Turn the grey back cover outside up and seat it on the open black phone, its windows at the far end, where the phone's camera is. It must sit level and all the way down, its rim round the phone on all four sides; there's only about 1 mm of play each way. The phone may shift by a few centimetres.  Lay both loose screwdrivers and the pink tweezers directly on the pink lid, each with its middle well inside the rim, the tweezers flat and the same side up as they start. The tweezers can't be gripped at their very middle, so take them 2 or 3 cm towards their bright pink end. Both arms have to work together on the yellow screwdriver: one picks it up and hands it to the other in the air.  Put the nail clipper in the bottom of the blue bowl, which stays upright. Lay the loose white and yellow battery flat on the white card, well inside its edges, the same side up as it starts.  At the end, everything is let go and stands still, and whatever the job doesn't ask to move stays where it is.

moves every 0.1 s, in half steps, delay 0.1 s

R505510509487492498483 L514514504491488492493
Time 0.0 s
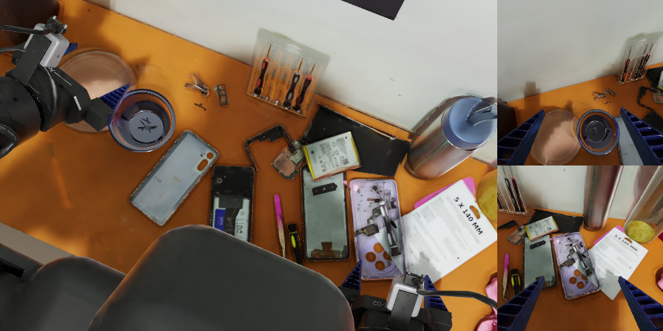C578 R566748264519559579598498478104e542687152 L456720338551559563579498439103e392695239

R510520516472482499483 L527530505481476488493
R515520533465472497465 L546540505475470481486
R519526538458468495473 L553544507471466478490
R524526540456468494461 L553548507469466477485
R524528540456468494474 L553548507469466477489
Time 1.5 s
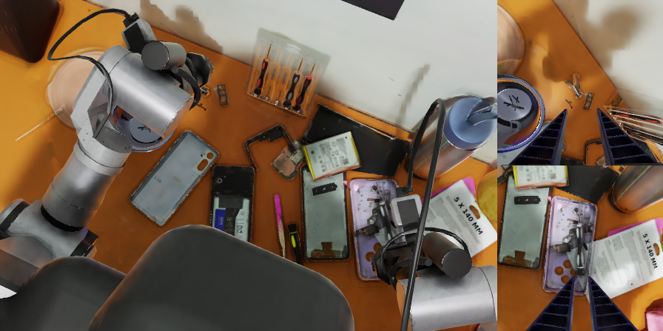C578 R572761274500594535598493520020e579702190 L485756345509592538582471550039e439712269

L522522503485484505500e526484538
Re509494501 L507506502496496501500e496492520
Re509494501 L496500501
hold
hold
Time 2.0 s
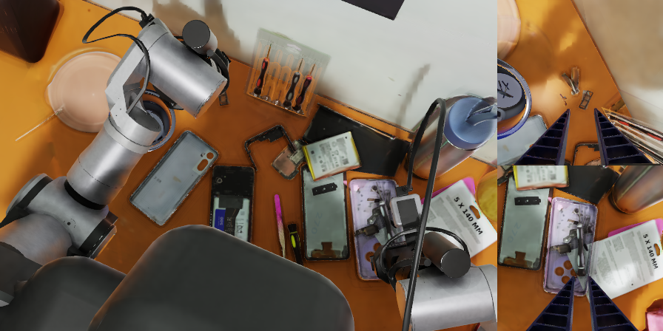C578 R572761274499593536598493520020e579701190 L489760346503595531577479559034e445709277

hold
R500528506 L497524503501502508500
R500558513500498500500 L492548509501504515500
R495562510 L494558508500506517500e493488528
R496548508 L495556510500506517500e493484534
R496534508 L492540509500504513500
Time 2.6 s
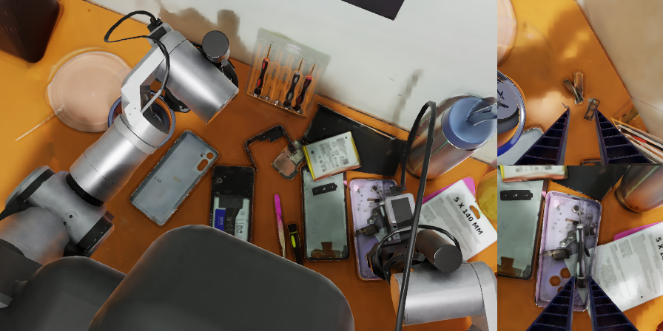C578 R572770276499593536598493521020e577703190 L488769347495595531581486557034e445708279

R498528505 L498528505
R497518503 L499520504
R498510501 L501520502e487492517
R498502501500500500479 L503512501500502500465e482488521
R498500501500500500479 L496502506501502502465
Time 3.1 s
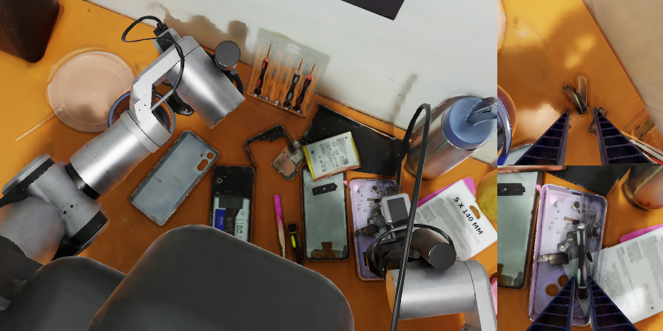C578 R572775277499594535598493521011e576703191 L487776348492595531582489556020e444706282

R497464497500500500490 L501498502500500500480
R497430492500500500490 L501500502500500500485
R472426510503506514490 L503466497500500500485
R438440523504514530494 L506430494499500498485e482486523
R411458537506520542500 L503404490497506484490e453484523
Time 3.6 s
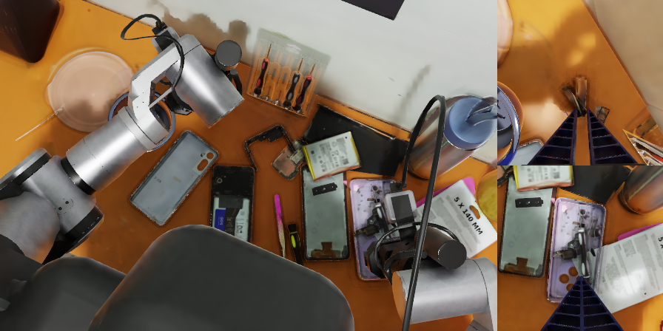C578 R568764277493594535598501518000e577703192 L487772347492595530582489557015e442706284

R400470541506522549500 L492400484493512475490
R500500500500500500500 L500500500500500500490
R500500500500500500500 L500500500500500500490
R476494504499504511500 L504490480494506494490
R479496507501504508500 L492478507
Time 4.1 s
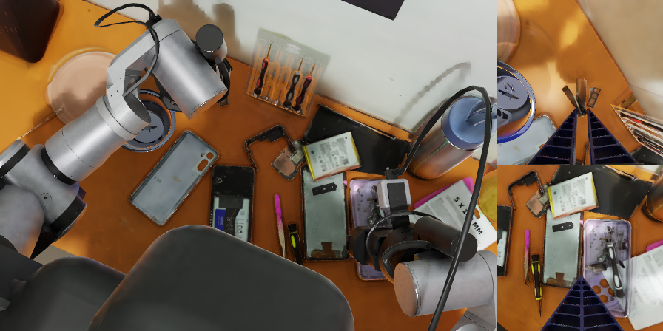C578 R554760281477590538597521509000e574706195 L488760345502596527583483554015e436704286

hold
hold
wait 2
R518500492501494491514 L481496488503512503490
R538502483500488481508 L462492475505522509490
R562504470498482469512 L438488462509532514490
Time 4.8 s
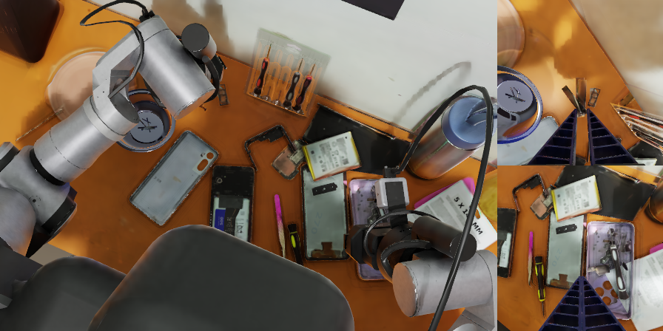C578 R557760281480590538598517511006e574705194 L485759343502596528586484549015e431704285

R572504465498478463506 L429484453512540515490
R563504468498480469511 L421484449513542514490e387472473
R548502473498484475507 L425484448513544514490e383458474
R526502485499492485500 L436488456511538513490
R504502492 L451492462508530510490
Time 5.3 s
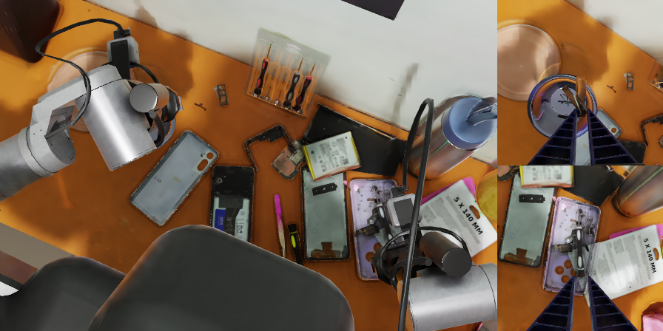C578 R572760274499594535596491526020e580700190 L467755332502592538599492514015e408699279

L474496479504514505490
L491498492
hold
hold
hold
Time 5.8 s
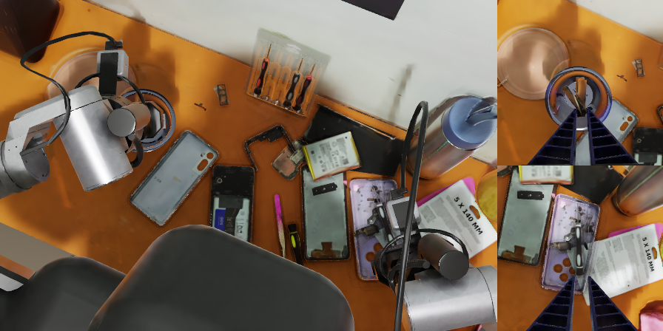C578 R573760274500594535596490526020e581700189 L463754328503592540600495505015e401696275

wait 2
R502520506497498499500 L499526498
R501542510 L499552498
R498552513497498497500 L500576494
R496554514 L501582496
R494540513 L500566494
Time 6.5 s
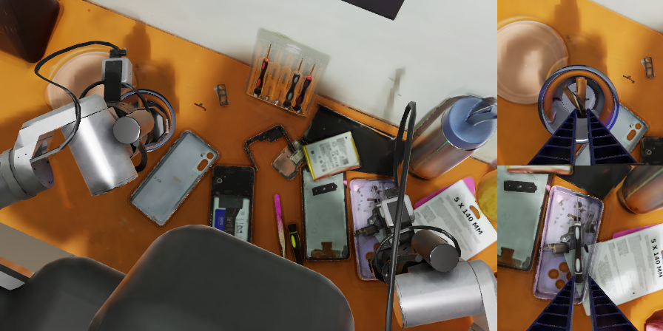C578 R573769275501594534595489528020e579702191 L463764329503591541600495505015e401698272

R498526505 L498546494
R498520505 L499532498
R498520505 L501530497
R497514503 L501518497500502500514
R497506503 L501508497500502500508
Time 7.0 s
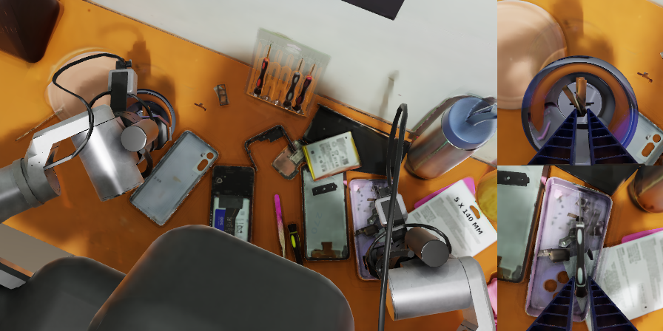C578 R573775276501594533595489528020e577703192 L463774328503591541600495505016e402699270

R498502505500500500479 L501468497498502501505
R497502503498500501479 L499430498497500499500
R499500503498500501489 L505386509497500486500
R498502501500500500489 L506368506493500475500
R499464496500500500489 L520388491495510466500e452464483
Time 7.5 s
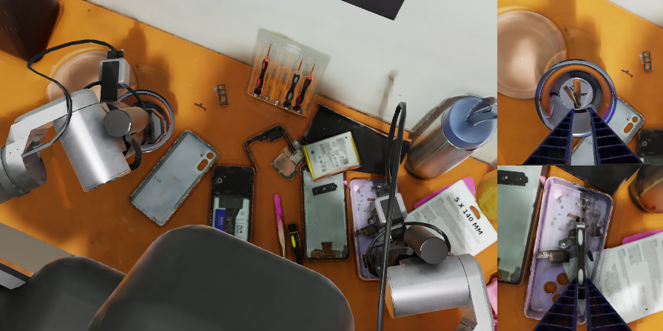C578 R573776277502594533595489528011e577703193 L464755327511593535599486505022e397695270

R499426490 L538420470497518461500e455476456
R471422508503508516490 L553450450498524456508
R433442521505516532490 L560460446499528454508
R407460530505520545490 L560468439498528452510
R395470534504524549490 L560468441498528452507
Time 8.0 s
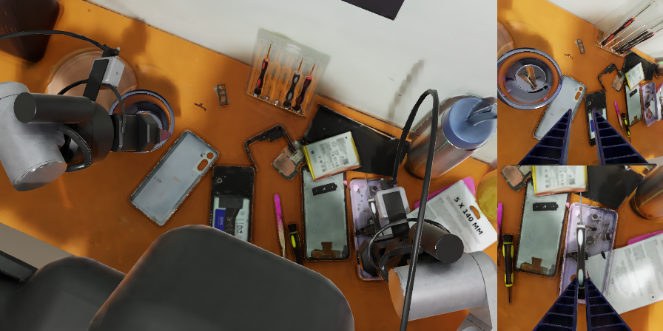C578 R562763277488593533598505520011e576704194 L477740315551582526586451486030e388689262

R393476534502526550490 L561484449497524461507
R393478533503524552490 L564498463497518467505
R395480532503524552490 L568526483497510480500
R394480530503526552490 L567548504499502492500
R391478529501526552490 L544530504
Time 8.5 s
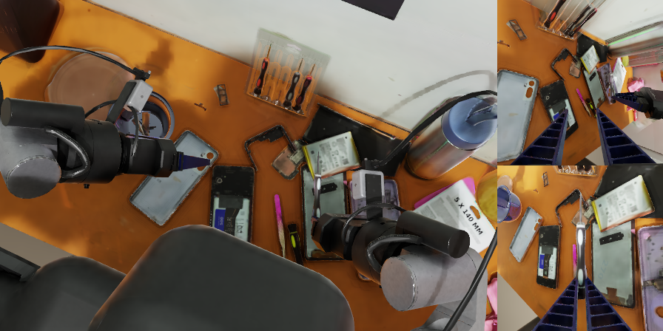C578 R533756286455579543587549500012e564710196 L494740306575565514566430473039e389691255

R393480526501526552490e456508483 L517510500
R391480529501526552490e465504478 L503500503
R392484524500522551490
R400484524501520546490
R412486522502520542490
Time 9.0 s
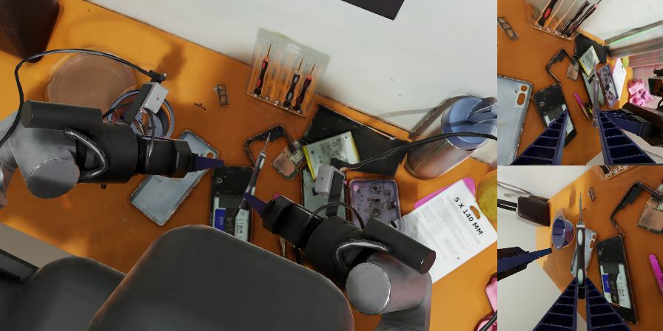C578 R505750294436551557553583486011e550712192 L497742306576564514565429473039e392695256

R451494511500512523490e492498490
R485500499498502507490e524498496
R503502497
hold
hold
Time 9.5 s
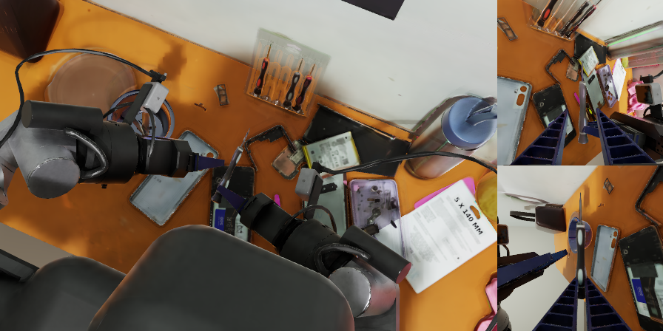C578 R497749296433541562539590482012e546712190 L498742306576564514565429473039e393696256

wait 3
L516514503
L529526505
Re536496500 L537530504
Re547496501 L538530506
L522518503498500501460
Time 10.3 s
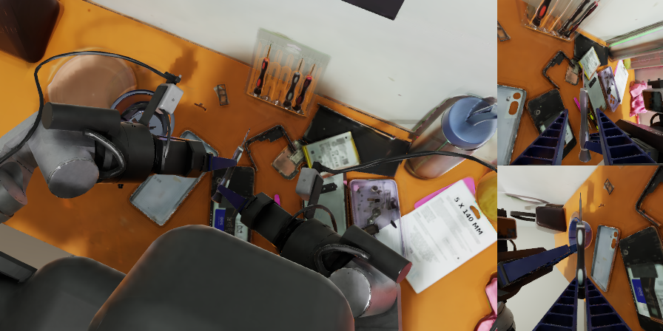C578 R497749296433542561540590483012e550712190 L504748308576564514565429473039e397699258

L506504500498500501460
L498500501498500501475
Re541494503 L498502501500500500488
R500500500500502500524e546492503 L497502499500500500488
R500502500499500498524 L497500499500500500489
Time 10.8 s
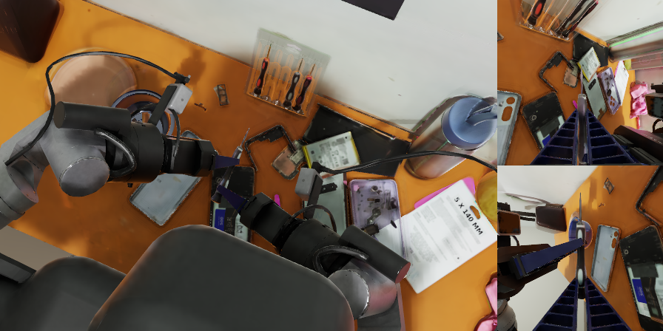C578 R497749296433541562540590483016e554711190 L506749308576564514565429473011e398700259

R524490483497502497518 L474486511501500504490
R548476469496506495500 L450470521502502506490
R558490484490516482507 L422482544508502516490
R551504506483524476507 L405502556515504526490
R542502524482528472511 L397512563517506532490
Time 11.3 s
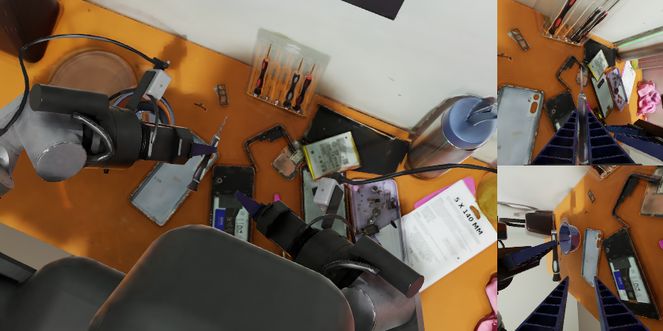C578 R506748293443552563547584473038e557710187 L494746313570570515570436470011e393694262

R542508530479530469508e479514539 L391518565516506535490
R538502536481530469511e489516559 L390518567519506536490
R535502534482528466507 L390518567519506536490
R533504535480528467511 L392518567518506534490e486472515
R534506537481528469508e495506597 L391516569518504534490e489476512
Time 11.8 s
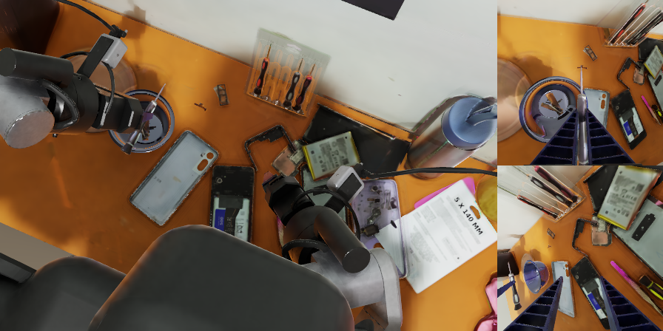C578 R522753300487581558556554437056e548713201 L463752331544586525584469456011e386683269

R536508538482528466511e509498605 L390516567516504535490
R541510539481526462507 L389516566516506535490
R516504528491514480511e509490569 L437510539511502520490e496488508
R500498517502502495508e536492530 L482504510504500505490e500500500
R526506521496510482500 L475506515505502509490
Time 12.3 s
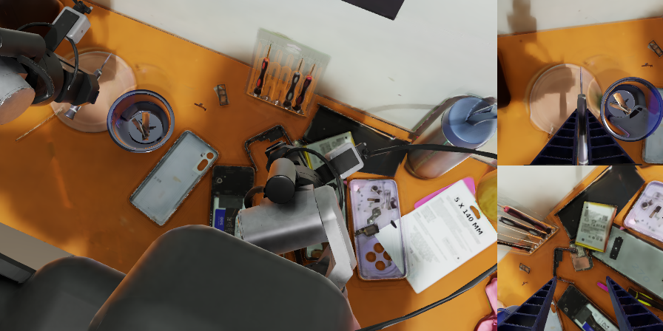C578 R529755305514588545551533420071e545713220 L443755343526591534587493452011e384678271

R522504522497508484500e520486546 L474504515503502509490e499496504
R502498518502500493500e533488529 L488502508e499498504
R529506522498510482500 L472506518505502509490
R523504524499510484507e516482545 L472506516505502509490e499494503
R506500517502502493507e529484530 L487502505e498496501
